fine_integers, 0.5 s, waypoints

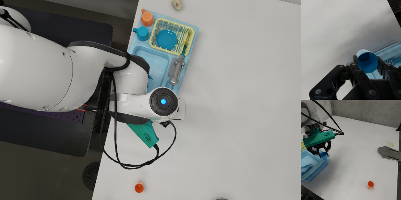R 442 -68 201, -6 -9 -99, -82 57 0, 41. Camera 434 -72 1053, -1 6 -100, 98 20 0
44152,-6772,20104,14079,-27022,759,4073

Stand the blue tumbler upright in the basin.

39474,11336,25009,17746,-24574,1058,28
